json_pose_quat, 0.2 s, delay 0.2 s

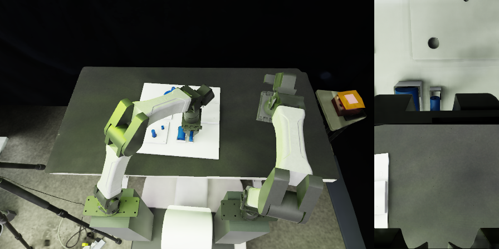R 290 -306 168, 55 -10 -83, -18 -98 0, 29. L 289 -36 42, 19 -2 -98, -6 -100 1, 12. Camera -172 -42 878, 52 3 -85, 3 -100 -1
{"right": {"position": [0.290, -0.306, 0.168], "rotation": [0.025, 0.952, -0.085, 0.294], "gripper": 0.029}, "left": {"position": [0.289, -0.036, 0.042], "rotation": [0.007, 0.995, -0.028, 0.093], "gripper": 0.012}}

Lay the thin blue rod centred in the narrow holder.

{"right": {"position": [0.290, -0.305, 0.168], "rotation": [0.025, 0.952, -0.084, 0.294]}, "left": {"position": [0.290, -0.037, 0.040], "rotation": [0.010, 0.995, -0.028, 0.095], "gripper": 0.000}}
